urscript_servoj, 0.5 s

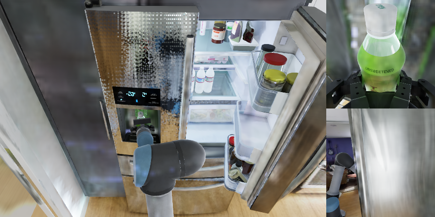R joints -167 -69 119 -199 -92 1, 623 272 221, 84 16 -51, 18 -98 0, 53. Camera -268 146 1106, 77 0 -64, 0 -100 0
servoj([-2.9137, -1.1994, 2.0756, -3.4795, -1.6104, 0.0217])
rq_move(97)

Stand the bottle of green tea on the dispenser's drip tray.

servoj([-2.9182, -1.1571, 2.0405, -3.4837, -1.6014, 0.0157])
rq_move(0)
